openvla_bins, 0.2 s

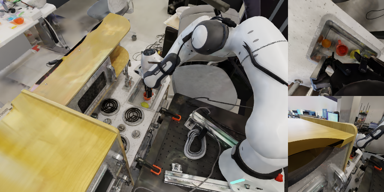R 24 -23 1162, 1 60 80, 16 79 -60, 80. Camera 922, -1 -59 -80

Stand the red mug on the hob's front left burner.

128 132 133 128 128 128 234
